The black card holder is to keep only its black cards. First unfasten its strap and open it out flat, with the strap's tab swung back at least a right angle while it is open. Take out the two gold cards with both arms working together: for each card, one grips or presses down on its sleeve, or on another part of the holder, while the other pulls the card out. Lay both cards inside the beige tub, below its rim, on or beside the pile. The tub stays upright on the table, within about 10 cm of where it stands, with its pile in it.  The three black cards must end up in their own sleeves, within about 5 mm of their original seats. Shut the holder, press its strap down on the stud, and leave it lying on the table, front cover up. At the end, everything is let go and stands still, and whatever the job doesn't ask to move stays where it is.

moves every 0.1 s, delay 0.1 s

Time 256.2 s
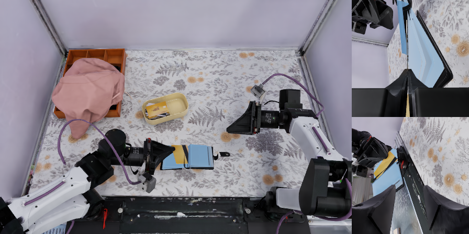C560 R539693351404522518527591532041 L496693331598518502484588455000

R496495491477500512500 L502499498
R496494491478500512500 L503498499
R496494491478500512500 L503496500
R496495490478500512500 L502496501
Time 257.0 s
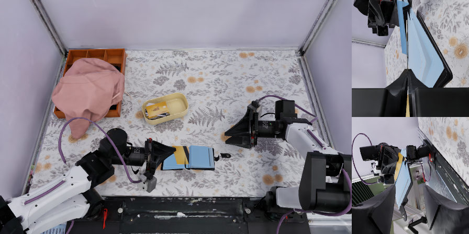C560 R538699346403520516517597483041 L497693330598519500483587453000

R495494488478501512500
R494490489480500512500
R493486488488499510500
R492484487494497509500
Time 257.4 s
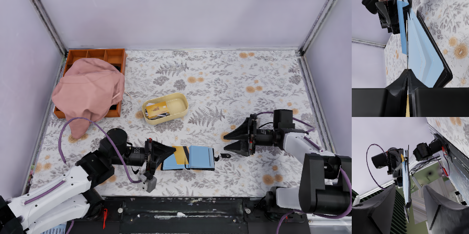C560 R537703343403519517510589455041 L497693330598519500483587453000

R492483488500496508500
R493483489504496507500
R493485489505495506500
R493486488506495505500
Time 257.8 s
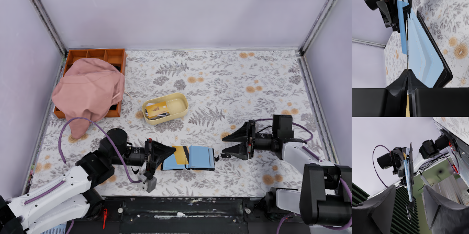C560 R535702340403517517505586449041 L497693330598519500483587453000

R493486488507495504500
R493488487506495504500
R494489489506495503500
R495490493506495503500
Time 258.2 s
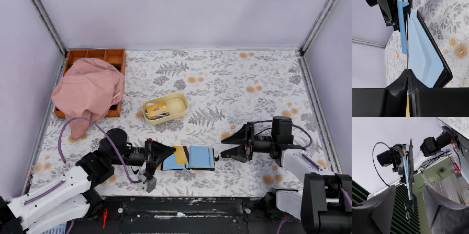C560 R534701338403515517504586449041 L497693330598519500483587453000

R497491495506496502500
R497492495506496502500
R497493495506496502500
R497493495506496502500
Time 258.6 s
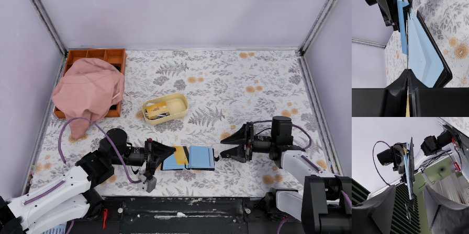C560 R533701338402514516504586449041 L497693330598519500483587453000

R498493495506496502500
R499494496504497502500
R500496496502498502500
R500497497
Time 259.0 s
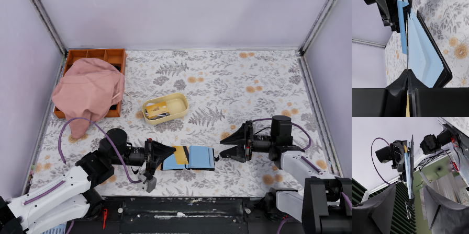C560 R533699337402513515504588453041 L497693330598519500483587453000

R500499498
hold
hold
hold
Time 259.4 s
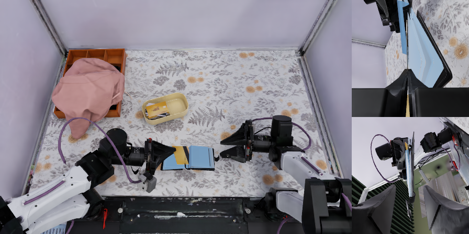C560 R533699337402511514504589454041 L497693330598519500483587453000

hold
R495501498
R490500497
R486499497
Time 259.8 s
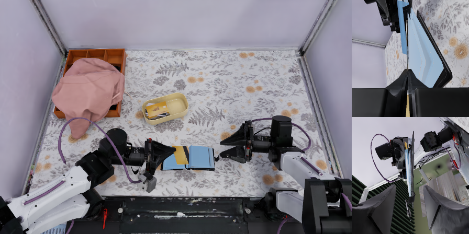C560 R532699335401511512504588452041 L497693330598519500483587453000

R486497502502502499500
R486497508503504498500
R487498510503506498500
R491500511502506498500
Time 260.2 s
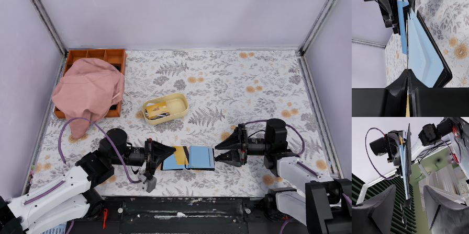C560 R528698332401510508505588453041 L497693330598519500483587453000

R492501512501507498500
R492502513501507499500
R491503512501506499500
R491503512501506499500
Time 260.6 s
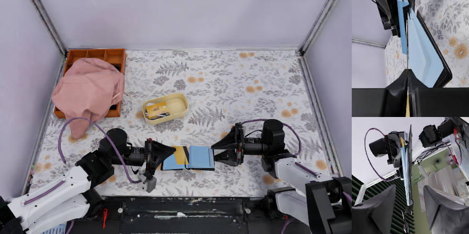C560 R524698332401511508506588453041 L497693330598519500483587453000

R491501512501506499500
R491501512502507499500
R494502512501507498500
R497502512501507498500
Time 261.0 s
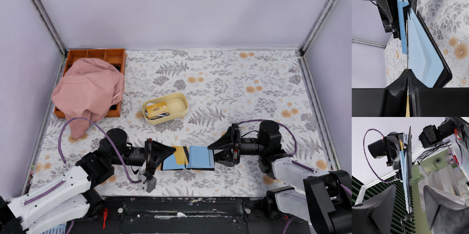C560 R522698332401510508506588453041 L497693330598519500483587453000

R499502512501506498500
R499501511501506499500
R499501511501505499460
R499501511501505499460
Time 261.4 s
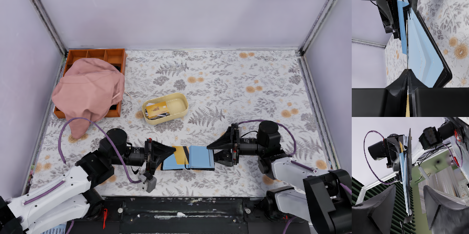C560 R522699333401511509505588453035 L497693330598519500483587453000

R499501509501505499472
R499501507501504499493
R500501506500503499492 L501498501
R500501506500503499492
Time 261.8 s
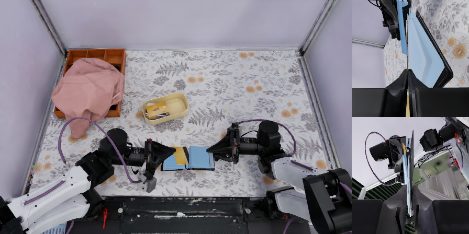C560 R522698334401511511505589454008 L497693330598520500483586452000

R500501505500503499492
R500501505
R500501505
R500501505
R500501504
R500501503
R500501503 L501498499
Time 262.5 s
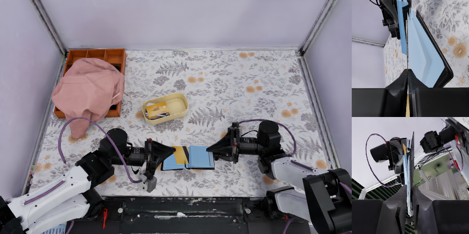C560 R522699334401511512504589454008 L497694330598520501483586452000

L501498499
L501498499
L501498499
L501498498
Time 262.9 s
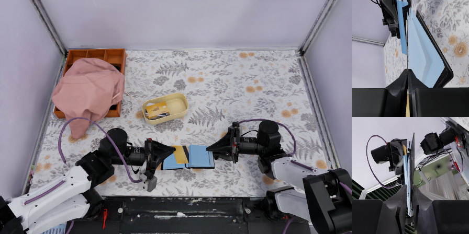C560 R522699335402511513504589454008 L497694331598520501483586452000

L501498498
L501498498
L501498498
L501498498
L501498499
L501498498
L500498498500504498500
L500498498499508496500
L500498498499511494500
L500497495498515493500
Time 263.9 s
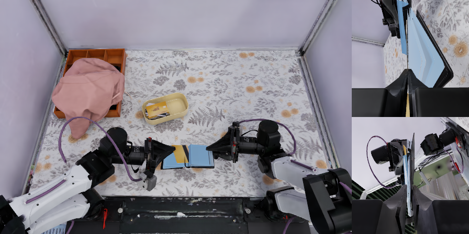C560 R522699335402512514504588453008 L497694332598519500483586452000

R500499496 L500495492499517492500
R500498495501497501492 L500494490499518492500
R500498494501497501492 L500494488499518491500
R500498493501496501492 L499494488499518491500
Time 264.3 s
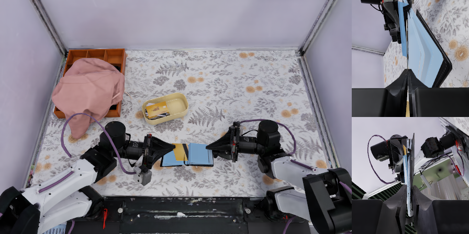C560 R522699336402513516504588453008 L496694333599513490484586451000

R500498494501497501492 L499494488499514493500
R500498494501497501492 L500493489500511495500
R501499495 L499494490500507497500
R502501497 L498496493500505498500
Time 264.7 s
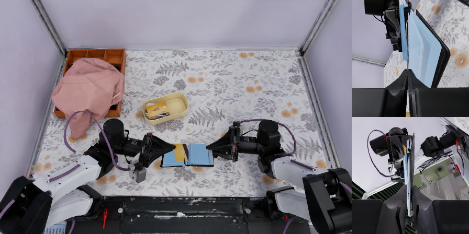C560 R522699336402512515504588453008 L496694332598507480484586452000

R502502498499500500492 L496498496499503499500
R503504499 L495500499
R504505500 L495502500498501500500
R504506501498502499492 L495503501498500501500
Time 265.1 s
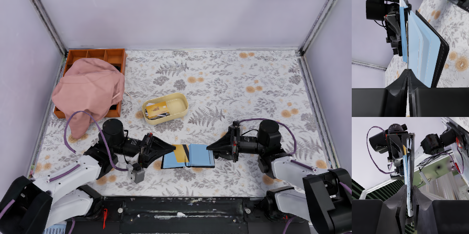C560 R522698335402511514504589454008 L496693331597506478484586452000

R504507501497502499492 L494504502497499501500
R505508501497502499492 L493504503497498501500
R505508501497502499492 L493504503497498501500
R504508501497502499492 L493504503497498501500
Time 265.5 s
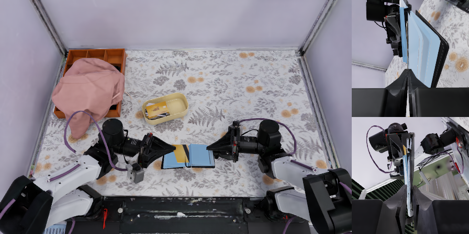C560 R522698335401511513504589455008 L496693331597506477484587453000

R504508501497503499492 L493505503497498501500
R504508501497503499492 L493505503497498501500
R505508501496503499492 L493505504497497502500
R505509501496503498492 L493505504497497502500
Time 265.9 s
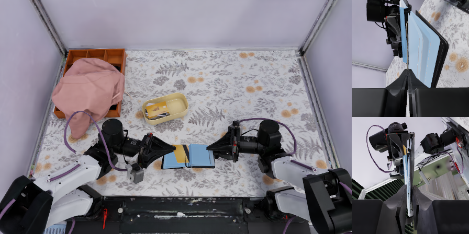C560 R522698335401511513504589455008 L496692331597505477484587453000

R504509501496503498492 L493505504497497502500
R505509501496503498492 L493505504497497502500
R504509502496503499492 L493505504497497502500
R504509502496503499492 L493505504497497502500
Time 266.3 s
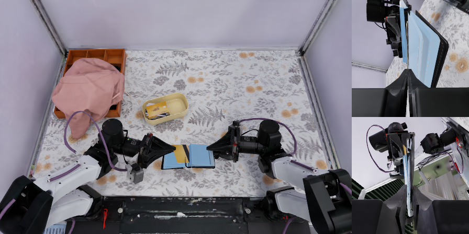C560 R522698335401511513504589455008 L496692331597505477484587453000

R504509502496503499492 L493505504497497502500
R504509502496503499492 L493505504496497502500
R504509502496503499492 L493505504496497502500
R504509502496503499492 L493505504497497502500
R505509501496503498492 L494505504497497502500
R505509501496503498492 L494505504497497502500
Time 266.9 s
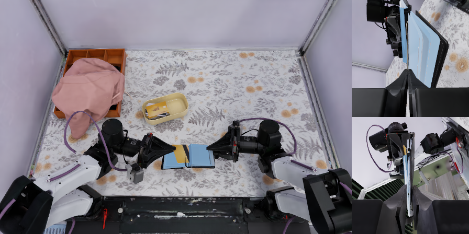C560 R522698335401511513504590456008 L496692331597505477484587453000

R505509501496503498492 L494505504496497502500
R504509502495503499492 L494505504496497502500
R504509502495503499492 L494505504497497502500
R504509502496503499492 L494505505497497502500
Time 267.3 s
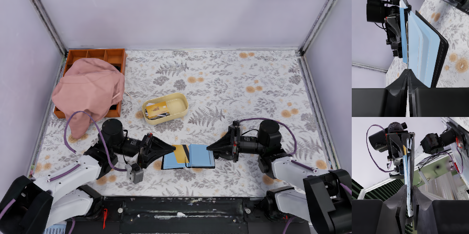C560 R522698335401511513504590456008 L496692331597505476484587453000

R505510502495503498492 L493506505496496502500
R506510503495503498492 L492506506496496502500
R507511503495504498492 L491507507496495502500
R507511503494504498492 L491507507496495502500
R508512503494504498492 L490508508495495502500
R508512503494504498492 L489508508495494503500
R509512503494505498492 L489508508495494503500
R509513503494505498492 L489508509495494503500
R509512504494505498492 L489508509495494503500
R509513504494505498492 L489509509495494503500
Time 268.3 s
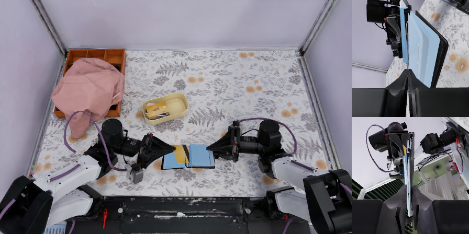C560 R522698335401511513504590456008 L496692331597505476484587453000

R509513504494505498492 L489508509495494503500
R509512504494505498492 L489508509495494503500
R509512504494505498492 L489509509495494503500
R509512504494505498492 L489508509495494503500
R509512504494505498492 L489509509495494503500
R509512504494505498492 L489508509495494503500
R509512504494505499492 L489508509495494503500
R509512504494505499492 L490508509495494503500
R509512504494505499492 L490508509495494503500
R509512503494505498492 L490508509495494503500
R509512503494505498492 L490508509494494503500
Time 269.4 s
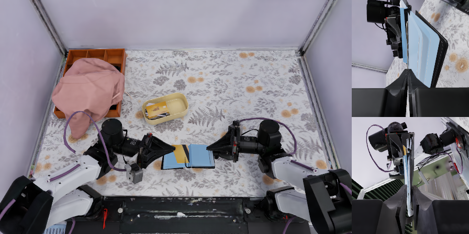C560 R522698335401511513504590456008 L496692331597505476484587453000

R509512503494505498492 L490508509494493503500
R509512503494505499492 L490508509495493503500
R509512504494505499492 L490508509495493503500
R509512504494505499492 L490508509495493503500
